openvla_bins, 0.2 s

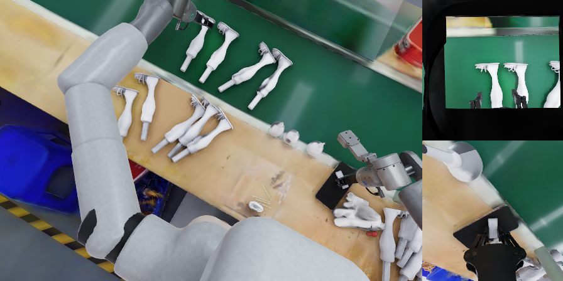R 432 128 928, 0 20 98, 93 -36 7, 19. L -41 -401 948, 19 -20 96, 90 42 -9, 72. Camera 962, 0 -20 -98

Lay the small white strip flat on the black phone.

128 129 129 128 128 130 117 128 128 128 128 128 128 255
